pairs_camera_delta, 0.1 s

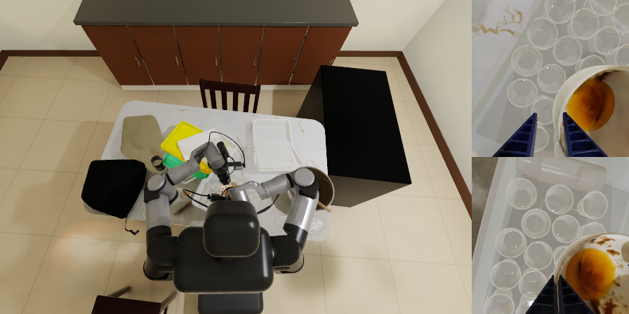R -46 225 1144, -30 18 94, 11 -97 22, 4. L -43 136 1190, 27 52 81, 19 80 -57, 27. Camera 1271, 2 -41 -91

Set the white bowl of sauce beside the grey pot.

R: position x=+0 y=-2 z=+1 rotation rx=+0.2 ry=+0.0 rz=+0.2 grip=-4 | L: position x=-2 y=-4 z=-9 rotation rx=-0.2 ry=+0.0 rz=+0.0 grip=+1
